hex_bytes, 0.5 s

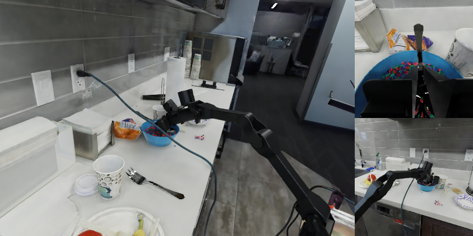R -44 431 878, -80 49 33, 38 0 92, 7. Camera 511, 4 41 91, 99 -11 0

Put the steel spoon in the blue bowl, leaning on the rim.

7C280485280080C7FCFFF
